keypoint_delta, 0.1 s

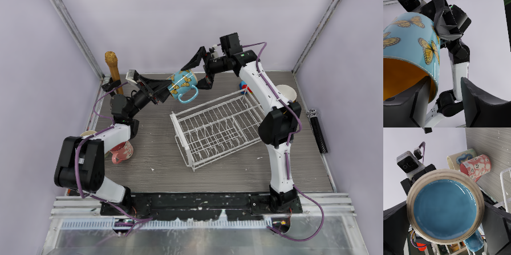R -23 567 552, -90 41 14, 38 90 -22, 84. L -95 539 490, 73 -26 63, -15 -96 -23, 41. Camera 856, -2 87 49, 100 2 0

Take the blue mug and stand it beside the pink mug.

R500498500509520494491477506 L501496507496491499497499506
